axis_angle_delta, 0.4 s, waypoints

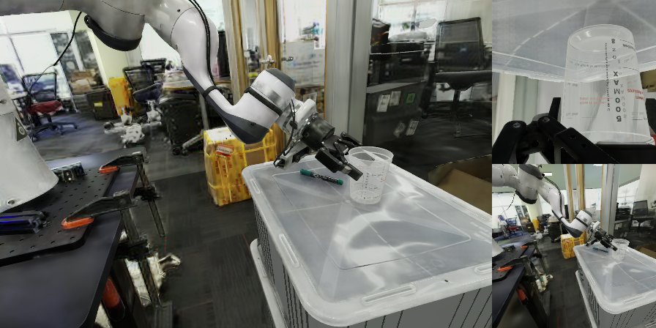R 712 -49 93, 51 -70 -50, 81 58 0, 84. Camera 329 -515 371, 20 90 -40, 96 -25 -10

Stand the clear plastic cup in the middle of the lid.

position: -2.3 2.7 -1.1; rotation: -0.93 -0.20 -0.32 0.3; gripper: 8.3
